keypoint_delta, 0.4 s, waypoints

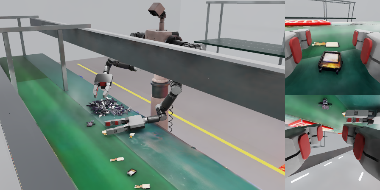R -339 688 1861, -5 37 -93, 100 -1 -6, 56. L -252 824 1581, -97 9 -23, -23 3 97, 106. Base. Camera 855, 0 34 94, 100 0 0

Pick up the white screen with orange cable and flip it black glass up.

R500500501504498499495500499 L496503500500500499501501499 B500500500
